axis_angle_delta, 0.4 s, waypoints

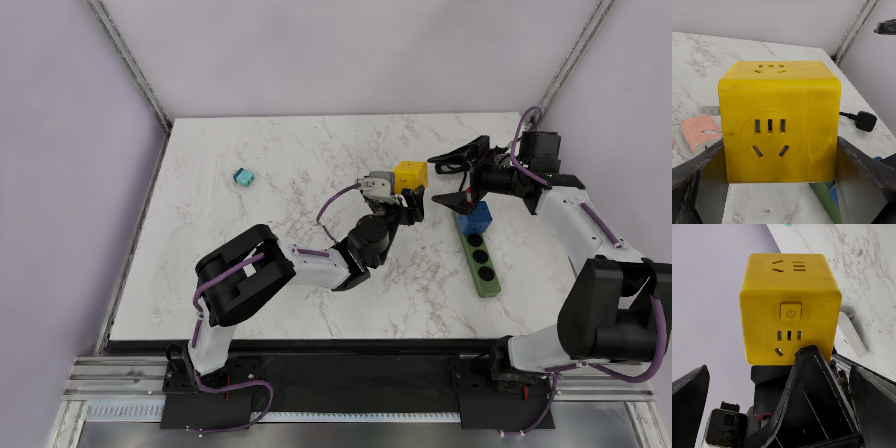R 362 -181 222, 51 74 -43, -47 -18 -86, 85. L 362 -119 189, 92 -38 11, -39 -84 37, 58. Camera -111 15 855, 50 3 -87, 1 -100 -3

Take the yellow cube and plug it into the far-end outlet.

right position: -0.1 0.4 -0.8; rotation: 0.92 0.17 -0.36 1.6
left position: 0.0 0.0 0.0; gripper: 1.8
